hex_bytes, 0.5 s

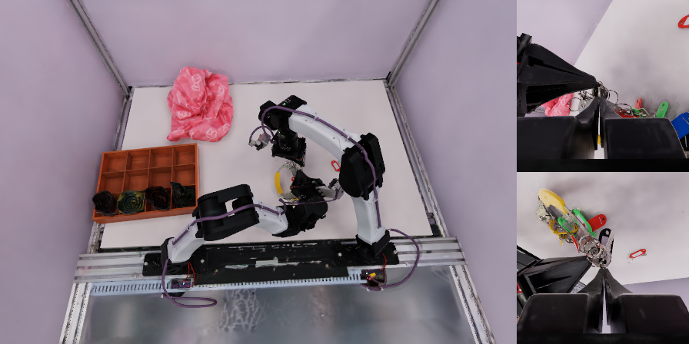R 138 832 472, 14 99 -5, 30 0 95, 3. L 141 849 442, 18 10 98, 59 78 -18, 2. Camera 947, 0 89 47, 100 0 0

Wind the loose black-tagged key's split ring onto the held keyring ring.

7FC802800800800800FFF7FE8007FE800800800FFF
